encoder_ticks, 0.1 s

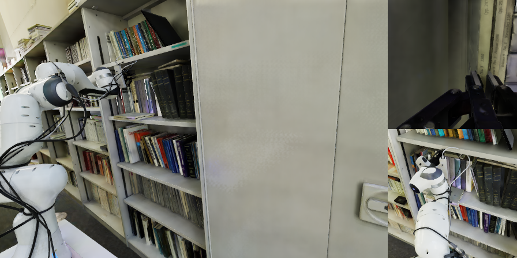R joints 42 17 -19 -73 -101 153 15, 762 330 724, 99 -3 14, 14 -2 -99, 11. Camera -131 -813 611, 79 58 -21, 58 -81 -8
2525,2238,1828,1216,895,3792,2223,11

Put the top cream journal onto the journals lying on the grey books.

2523,2244,1829,1227,900,3795,2217,0
